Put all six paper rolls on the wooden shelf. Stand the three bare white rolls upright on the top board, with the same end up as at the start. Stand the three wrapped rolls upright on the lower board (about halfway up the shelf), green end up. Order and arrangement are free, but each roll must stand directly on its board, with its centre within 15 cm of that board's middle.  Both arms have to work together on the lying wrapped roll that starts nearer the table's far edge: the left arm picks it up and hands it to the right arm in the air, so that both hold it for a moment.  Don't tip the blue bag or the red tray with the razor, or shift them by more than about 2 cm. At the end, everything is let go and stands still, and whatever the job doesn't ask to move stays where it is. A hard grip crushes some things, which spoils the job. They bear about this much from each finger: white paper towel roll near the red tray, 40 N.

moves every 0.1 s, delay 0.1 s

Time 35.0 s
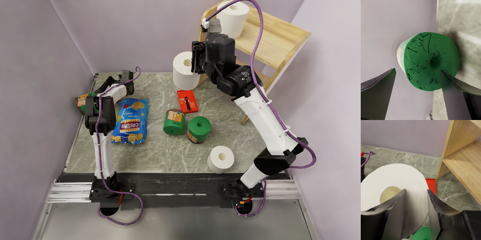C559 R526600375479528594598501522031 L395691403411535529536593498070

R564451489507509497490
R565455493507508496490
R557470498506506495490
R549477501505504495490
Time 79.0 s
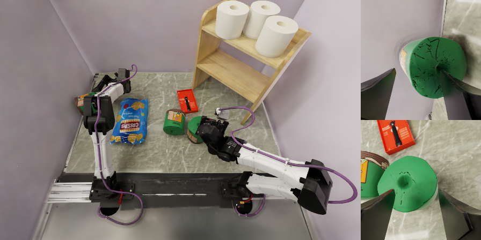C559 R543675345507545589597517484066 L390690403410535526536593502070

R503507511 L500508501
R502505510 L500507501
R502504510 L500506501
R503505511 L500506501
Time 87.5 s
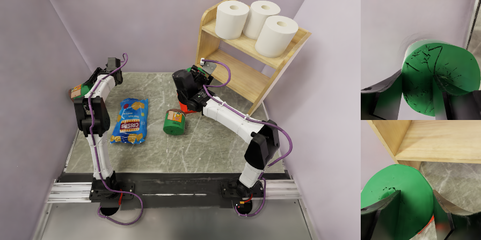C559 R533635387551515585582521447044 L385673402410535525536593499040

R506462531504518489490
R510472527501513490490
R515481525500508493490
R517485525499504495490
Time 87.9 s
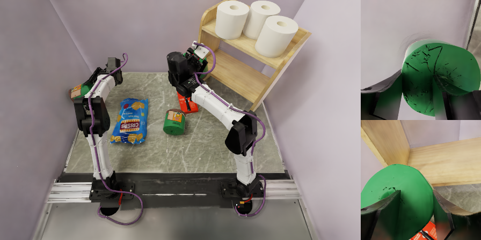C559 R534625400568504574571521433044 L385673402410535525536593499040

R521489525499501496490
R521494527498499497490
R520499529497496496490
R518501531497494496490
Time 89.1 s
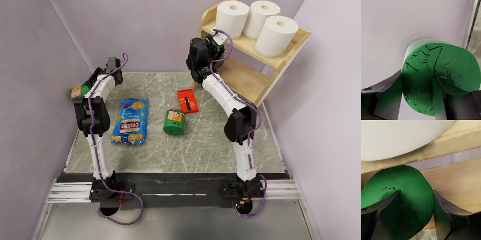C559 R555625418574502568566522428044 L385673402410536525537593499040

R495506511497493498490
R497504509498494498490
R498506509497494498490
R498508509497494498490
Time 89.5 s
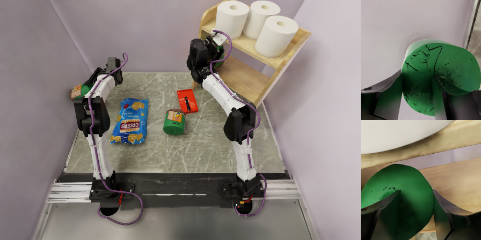C559 R555627420574502568566522428044 L385673402410536525537593499040

R498511509496494497490
R496512508496494497490
R494511508496494497490
R493509507496494497490
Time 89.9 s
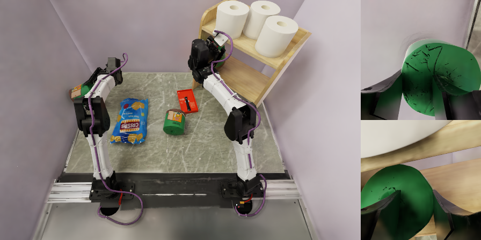C559 R557627420574502567565522428044 L385673402410536525537593499040

R493508507496493497490
R493508507495493497490
R493509507495494497490
R493508506495494497490
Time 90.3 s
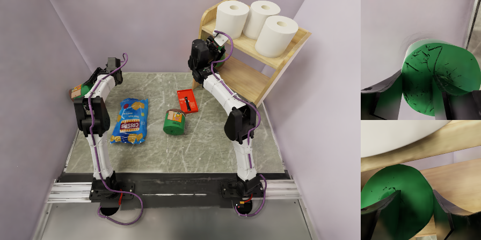C559 R557627421573502568566523428044 L385673402410536525537593499040

R494508504495495497490
R496508503496497497490
R497507502496497498490
R498507502496498498490
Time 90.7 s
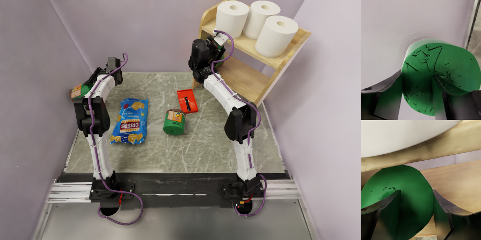C559 R556628422571502570568521430044 L385673402410536525537593499040

R499506501497499498490
R499506500497499498490
R499505500
R499505500
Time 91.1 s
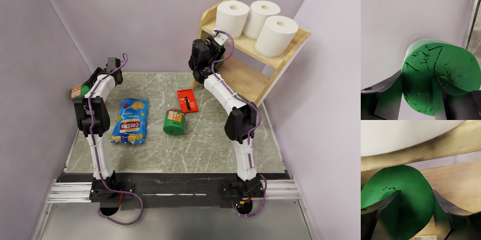C559 R556628422571502571569521430044 L385673402410536525537593499039

R499505500
R499505500
R499505500
R499505500
R499505500
R499504500
R499504500
R499504500
R499504500
R499504500
R499504500
R500504500
R499504500
R499504500
R499504500
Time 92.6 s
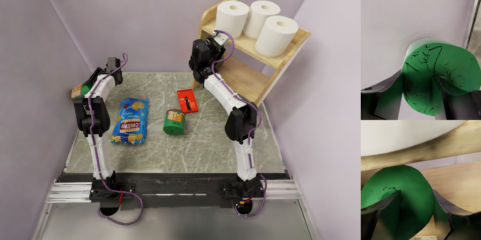C559 R556628422570502571569520431044 L385673402410536525537593499039

R499503500499500500521
R499504500499500500521
R499503500499500500520
R496503502
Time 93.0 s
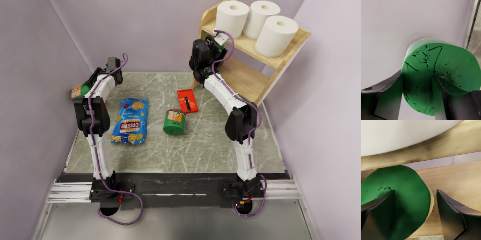C559 R557629421571502570568518429063 L385673402410536525537593499039

R497501502
R497501502
R497501502
R496497499501499501507
R496492497501499501507
R495489495501499501511
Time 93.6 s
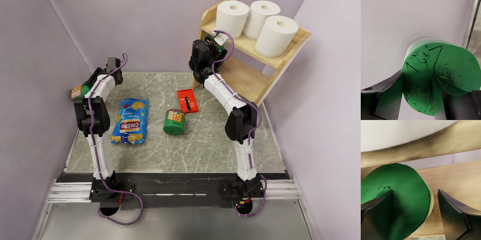C559 R557629421571503570569518429068 L385673402410536525537593499039

R494486494501499501508
R494486494502499501506
R494486495
R495485495503499502500
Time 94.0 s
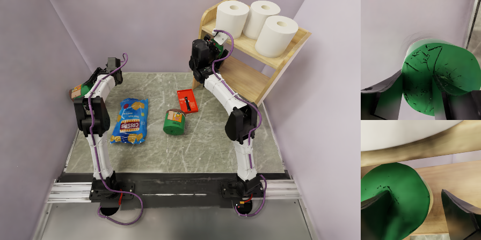C559 R557629421571503570569516429075 L385673402410536525537593499039

R497485495503500502500
R497485495503500502500
R498485495504500502500
R498486496504501502500
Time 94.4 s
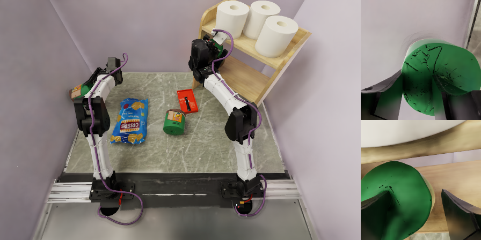C559 R556629421570504571570515430075 L385673402410536525537593499039

R500486496505501502500
R502486497505502502500
R504487497505502502500
R505487498505502502500
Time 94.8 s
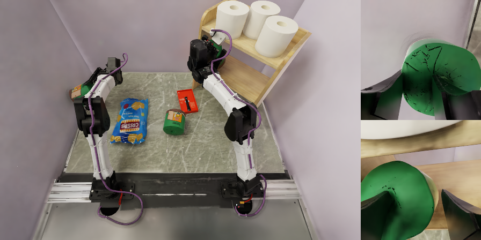C559 R554629420569504572571514431075 L385673402410536525537593499039

R504487498505502502500
R504488498505502503500
R504489498505502503500
R504490498504502503500
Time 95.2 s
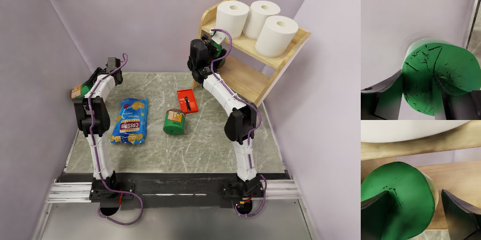C559 R554628420569504572571514431075 L385673402410536525537593499039

R503490498504501503500
R503492498503501502500
R503497498
R503499498
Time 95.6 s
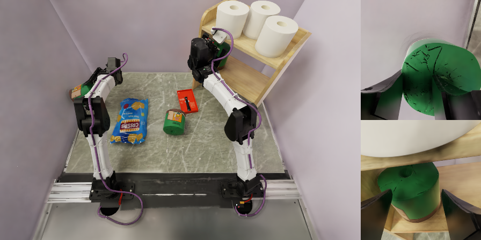C559 R554626421569503572571518431075 L385673402410536525537593499039

R503500498
R503500498
R503500498
R503500498
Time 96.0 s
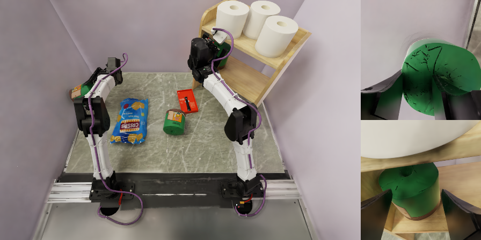C559 R554626420570502572570518431075 L385673402410536525537593499039

R502500498
R502500499
R502501499
R501503500
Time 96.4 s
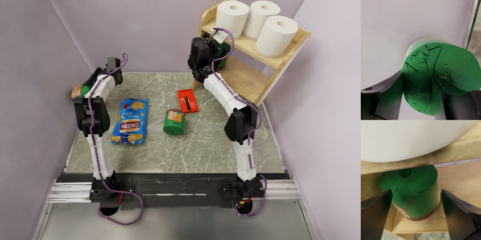C559 R555625420570502571570519431075 L385673402410536525537593499039

R501504500
R501503500
R491504490
R480503479
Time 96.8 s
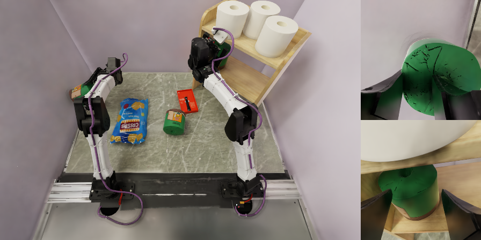C559 R555625420570503571570518431075 L385673402410536525537593499039

R480501480
R471499474502498499494
R470500471503497498494
R475503472502497496495
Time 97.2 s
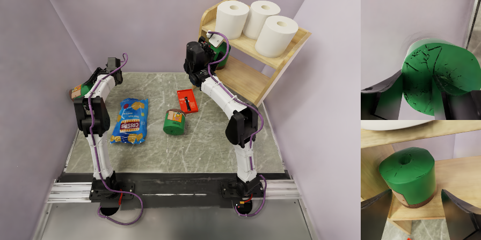C559 R549627413569503572571515431072 L385673402410536525537593499039

R476503473503494492500
R480504474504491489500
R483508472503488484500
R481505472504485482500
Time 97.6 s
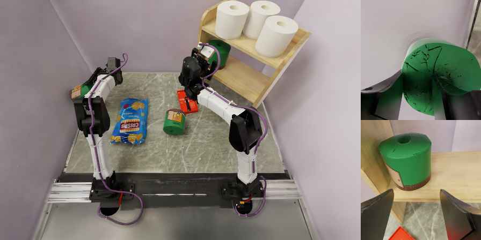C559 R544633404566499575575505434070 L385673402410536525537593499039

R478500473505482481500
R477498474506480480500
R477498475506480479500
R477499476506479478500
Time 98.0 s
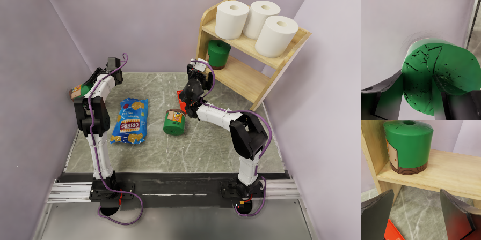C559 R541640395554490584583489445070 L385673402410536525537593499039

R475500476506479477500
R474501476506478477500
R474501477506478477500
R474501477506478477500
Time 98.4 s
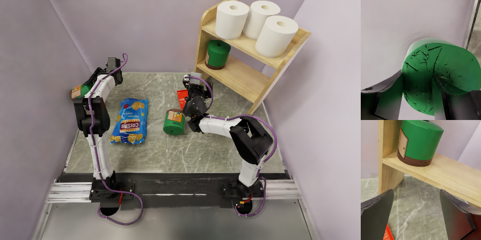C559 R537645385533481592587467462070 L385673402410536525537593499039

R474502477505478477500
R473503476505478477500
R472504475505478477500
R472504475505478478500
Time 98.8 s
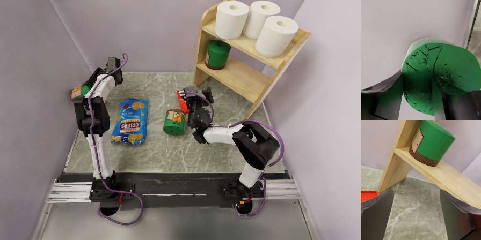C559 R534649379514478596583450476070 L385673402410536525537593499039

R472506475505478478500
R472506474505478478500
R472506474505478478500
R472507473505478478500
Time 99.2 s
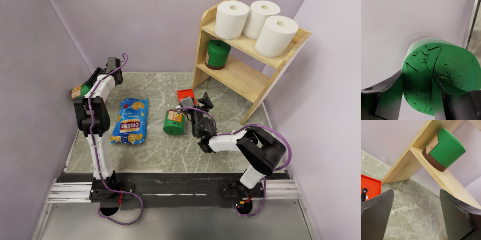C559 R530654372492478597574433491070 L385673402410536525537593499038

R472508472504478477500
R472511472503479476500
R472515471502479475500
R472518471502479475500
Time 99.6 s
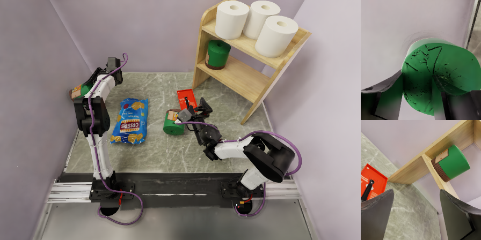C559 R525657363469482593557418503070 L385673402410536525537593499038

R472522470501479474500
R472523470501479474500
R472523468501478474500
R472524467501478474500
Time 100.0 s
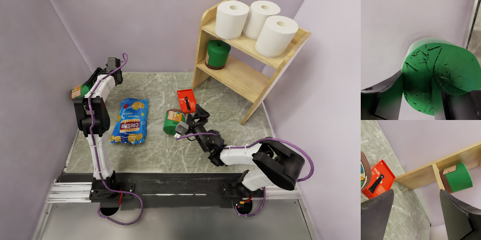C559 R521662354451492587536408512070 L385673402410536525537593499038

R473527466500479474500
R473529465500479474500
R473536465500481476500
R473541465500483478500
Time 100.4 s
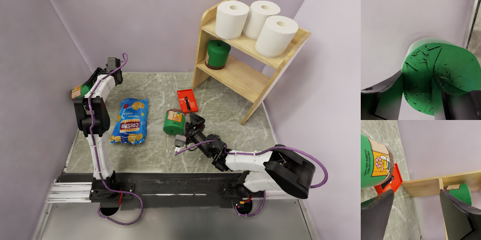C559 R516668345437504577514402517070 L385673402410536525537593499038

R475539470500486481500
R477538477500489486500
R481534484500493491500
R484531487501495495500
